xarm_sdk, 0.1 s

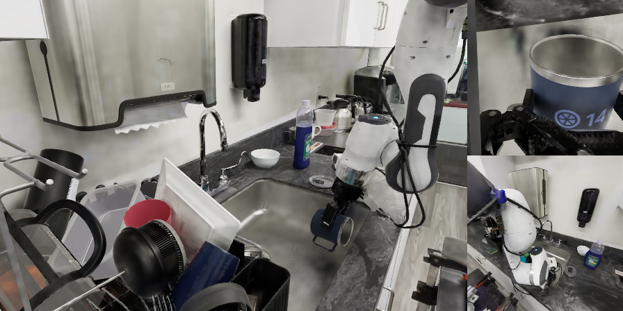R 450 -241 99, 23 -9 -97, 15 99 -5, 84. Camera 239 553 589, 55 -76 -33, -81 -59 -1
arm.set_servo_cartesian([450.5, -240.7, 99.5, -176.8, 13.9, 172.0])
arm.set_gripper_position(809)

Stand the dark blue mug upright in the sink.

arm.set_servo_cartesian([461.6, -241.2, 106.8, -165.3, 5.9, 185.5])
arm.set_gripper_position(421)
